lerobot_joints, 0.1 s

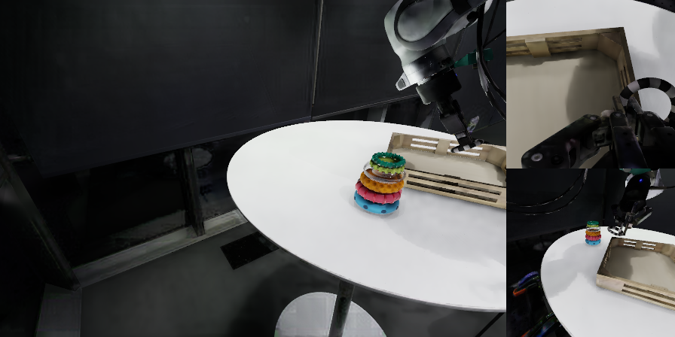R joints 0 26 -8 -96 -12 87 -25, 495 -125 132, -57 -17 -80, -34 94 4, 11. Camera 284 561 360, 77 -43 -47, -51 -86 -4
{"j1.pos": 0.1, "j2.pos": 25.8, "j3.pos": -7.9, "j4.pos": -95.9, "j5.pos": -11.8, "j6.pos": 86.8, "j7.pos": -24.7, "grip.pos": 12}

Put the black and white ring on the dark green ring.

{"j1.pos": 1.8, "j2.pos": 17.6, "j3.pos": -6.8, "j4.pos": -103.8, "j5.pos": -7.4, "j6.pos": 95.8, "j7.pos": -16.8, "grip.pos": 0}
